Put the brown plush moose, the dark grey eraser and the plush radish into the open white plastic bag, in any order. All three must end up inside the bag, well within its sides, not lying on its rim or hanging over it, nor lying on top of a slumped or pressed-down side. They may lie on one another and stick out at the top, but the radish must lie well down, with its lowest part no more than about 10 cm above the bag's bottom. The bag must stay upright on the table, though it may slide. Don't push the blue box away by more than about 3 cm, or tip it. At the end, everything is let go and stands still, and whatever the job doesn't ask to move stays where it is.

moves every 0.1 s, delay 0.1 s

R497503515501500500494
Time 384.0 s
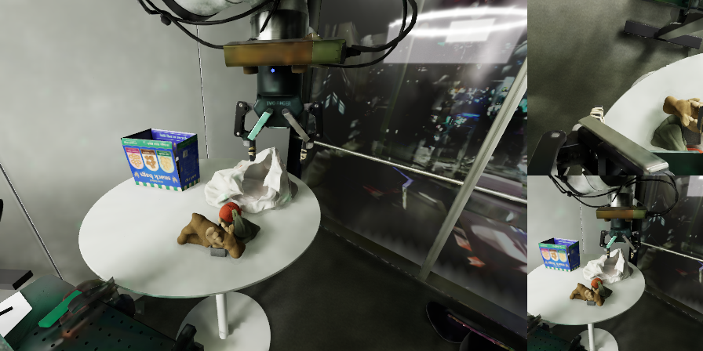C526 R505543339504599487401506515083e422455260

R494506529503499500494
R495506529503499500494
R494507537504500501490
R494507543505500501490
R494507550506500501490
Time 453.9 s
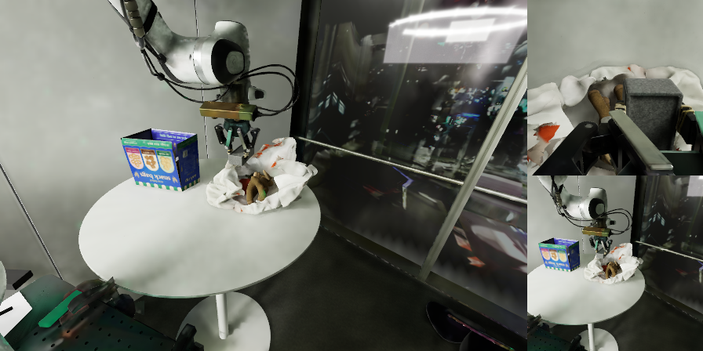C526 R479567413502599510403499525046e433462302

R500500498
R499501498
R499501498
R499501498
R499501498
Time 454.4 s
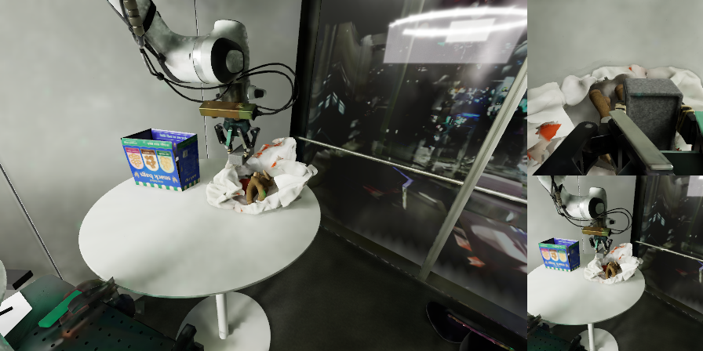C526 R479567412503600510403500525046e433462302

hold
hold
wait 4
R505506514
R509511526
R514516539
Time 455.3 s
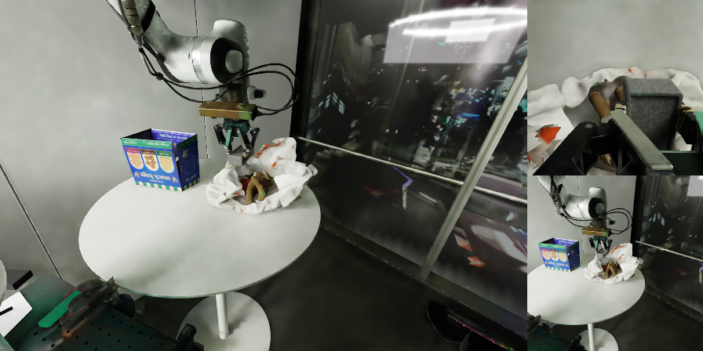C526 R478567412502600509403500525045e433462302

R518521550
R518524553
R518526556
R518527557
R516525553500500503490
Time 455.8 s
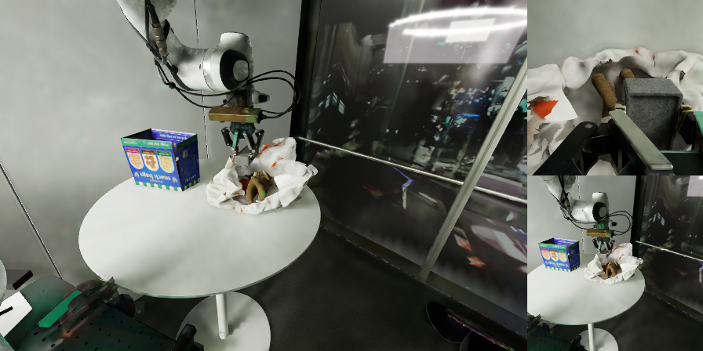C526 R483572424505599510403503524045e435468313

R515526553500500504490
R513528553500500505490
R510523545500500505490
R509526546500500505490
R509528548500500505490
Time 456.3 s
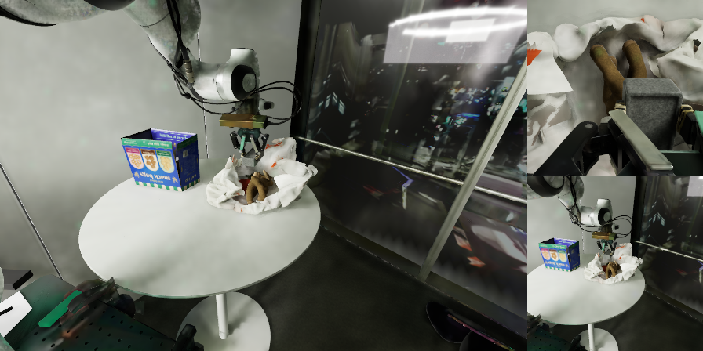C526 R487579438506599509403503525045e438479326

R507524542500500505490
R506529543501500505490
R506533544501500506490
R505529537501500506490
R504533535502500507490
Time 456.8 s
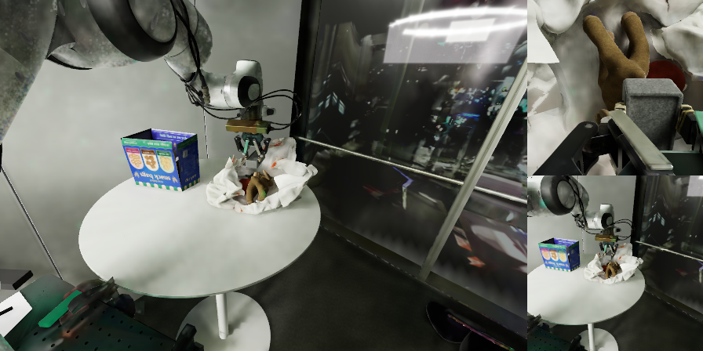C526 R490586450505599509403502524045e442492336

R502536532502500508490
R501529525502500507490
R500530522502500507490
R498528518502500507490
R497527516502500508490
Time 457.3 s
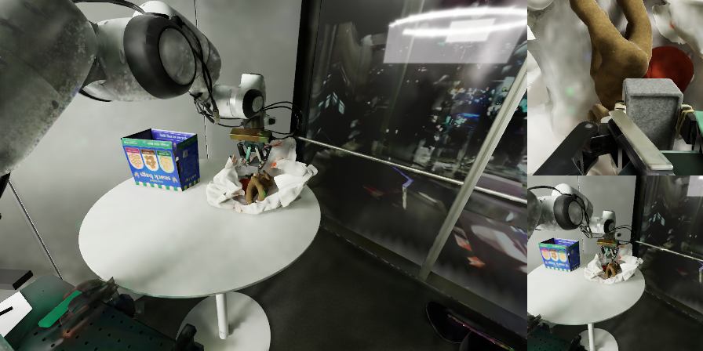C526 R490596457502599510403499525045e445504342

R497524514502500507490
R497521512502499507490
R497519511502499507490
R497518510502499507490
R497519509502499507490
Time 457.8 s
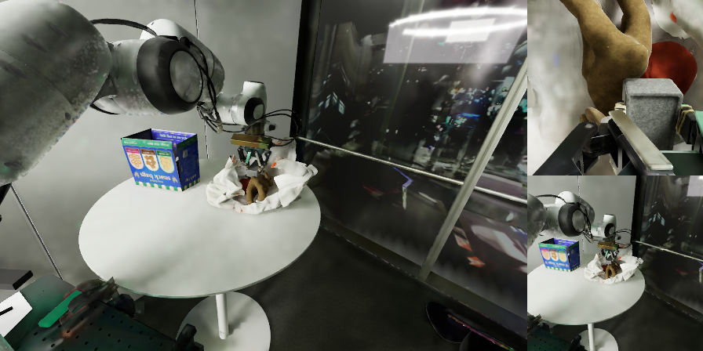C526 R490601460499599511403497525045e446509343

R497520508502499507490
R497522507502499507490
R498521506501498506490
R499520505501498506518
R499519504501498505518
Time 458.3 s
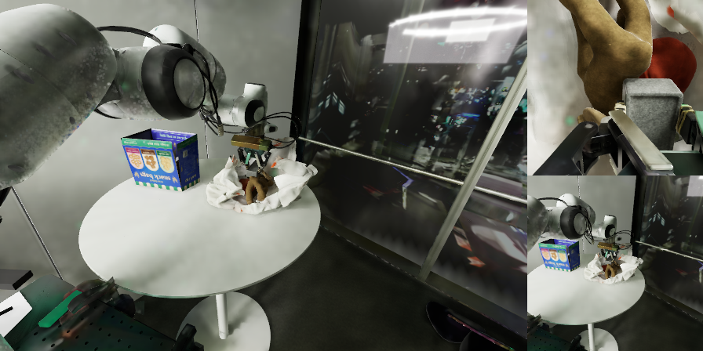C526 R489602461498599512403495526045e447511344

R499519503501498505518
R499517503501498505512
R499513504502498505500
R500508505502499504500
R501502505502499503500
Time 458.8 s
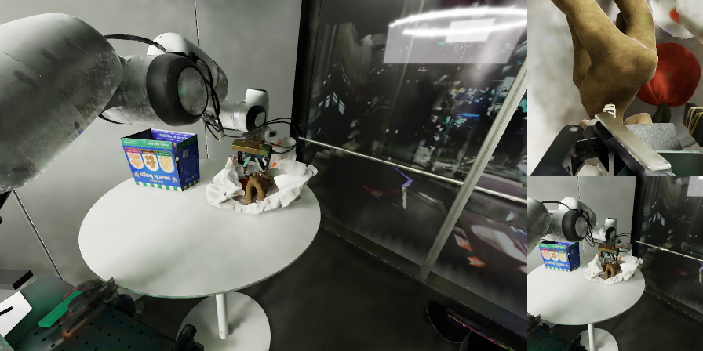C526 R489608460494599512403491525064e448514344

R500498505
R499497503
R498497501
R498499500
hold
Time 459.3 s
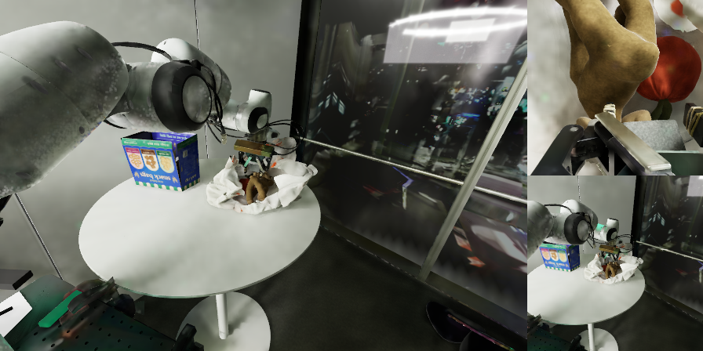C526 R489607462493599513403489524064e449515344

R500501498
R500501498
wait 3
R503488496499501498500
R506475494498501496500
R509461489497502494500
R510449485496502492500
R507441474496502492500
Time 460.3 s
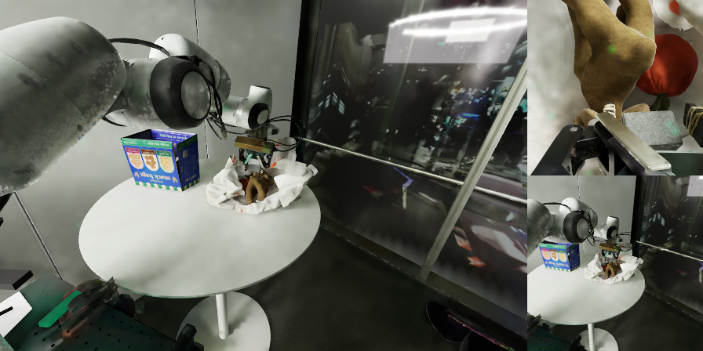C526 R491600462495599513403492524064e448511343

R504440464496501493500
R499440452496501494500
R496441442496500495500
R492442436497499496500
R488444433499498496500
